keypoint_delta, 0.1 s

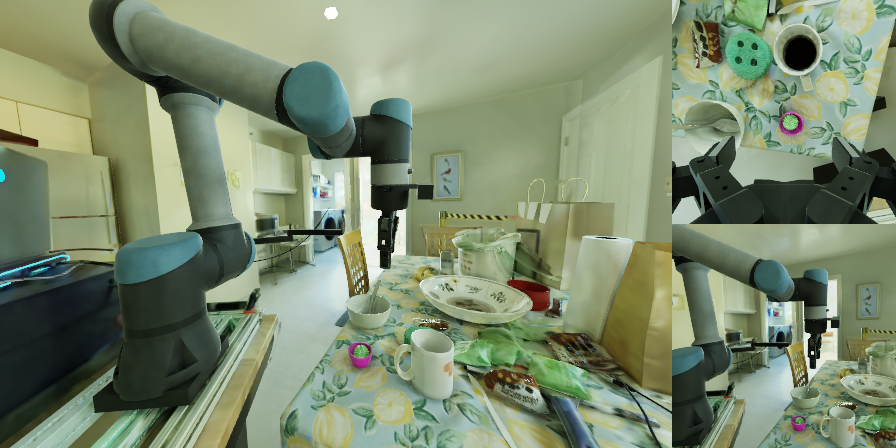R 109 115 452, 0 99 14, -34 13 -93, 85. Camera 388, 0 9 100, 100 3 0

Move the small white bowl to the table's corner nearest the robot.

R511595559475486526521507519
